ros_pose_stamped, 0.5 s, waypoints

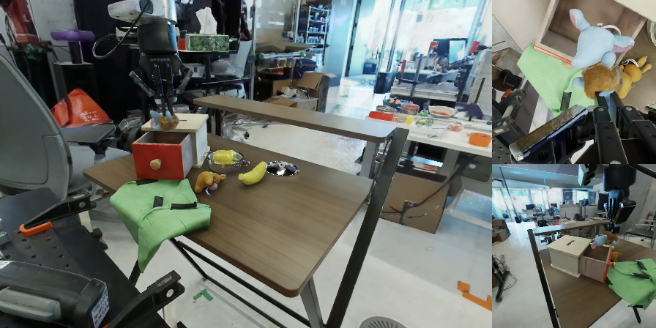R 550 198 179, -3 -16 -99, 92 -38 3, 9. Camera 239 -348 323, 66 64 -40, 71 -71 3
pose: {position: {x: 0.5504, y: 0.1981, z: 0.1790}, orientation: {x: 0.829, y: 0.553, z: -0.056, w: 0.056}}
gripper: {position: 0.0091}

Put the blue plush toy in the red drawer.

pose: {position: {x: 0.5496, y: 0.2116, z: 0.1837}, orientation: {x: 0.846, y: 0.526, z: -0.065, w: 0.045}}
gripper: {position: 0.0000}
